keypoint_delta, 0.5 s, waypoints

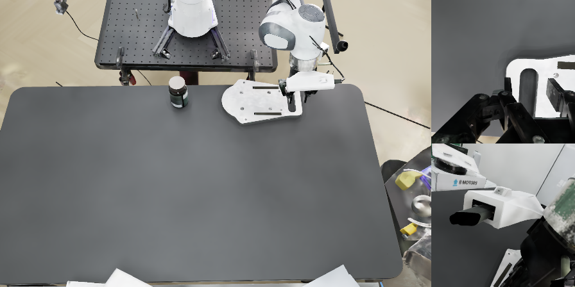R 283 1024 688, 9 99 -13, -100 8 -3, 45. Camera 1109, 0 89 45, 100 0 0

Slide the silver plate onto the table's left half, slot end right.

R525545520495499494504498497
